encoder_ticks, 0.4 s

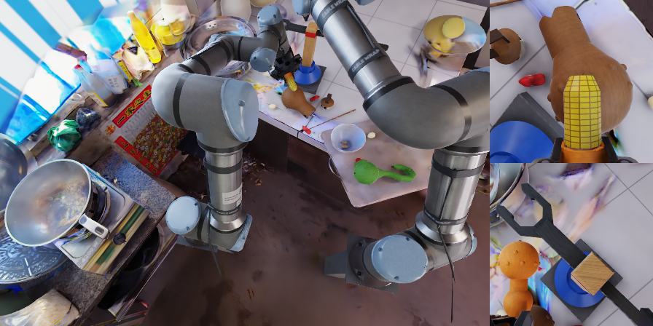R joints -58 -122 -53 -75 90 -2, 752 0 364, 29 19 -94, 54 -84 0, 88. L joints -94 -116 -90 -56 77 145, 655 72 146, 11 -23 -97, -48 84 -26, 35. Camera -108 3 973, 38 19 -91, 21 -97 -11
1387,663,1447,1193,3076,2030,88,981,729,1019,1406,2923,3702,35

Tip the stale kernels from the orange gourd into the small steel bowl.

1387,663,1447,1193,3076,2030,88,899,713,996,1546,2812,3334,0
